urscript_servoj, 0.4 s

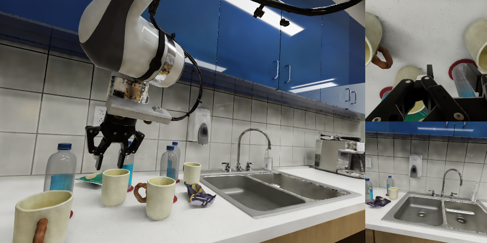R joints -71 -28 112 -117 33 139 3, 456 449 171, 23 13 -97, -33 94 5, 49. Camera 32 441 271, 91 -40 6, -40 -91 8
servoj([-1.2351, -0.4919, 1.9621, -2.0498, 0.5798, 2.4298, 0.0542])
rq_move(112)

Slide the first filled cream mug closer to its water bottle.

servoj([-1.3257, -0.6829, 2.0830, -1.8325, 0.6389, 2.3473, 0.1326])
rq_move(97)
